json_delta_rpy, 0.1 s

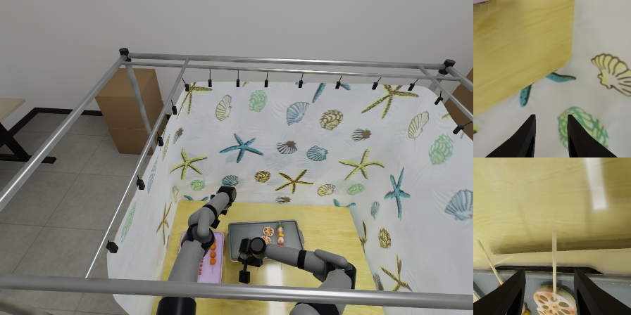R 344 -77 113, 3 -43 -90, 25 88 -41, 38. L 569 165 185, 28 60 -75, 2 77 63, 24. Camera -65 16 1212, 69 2 -72, 6 -100 2

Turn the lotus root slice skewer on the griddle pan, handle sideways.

{"right": {"position": {"x": 0.8, "y": 1.7, "z": -0.7}, "rotation": {"roll": -0.7, "pitch": 0.1, "yaw": 0.3}}, "left": {"position": {"x": 1.4, "y": -0.7, "z": 0.3}, "rotation": {"roll": -0.2, "pitch": 0.2, "yaw": -0.2}, "grip": 0.28}}
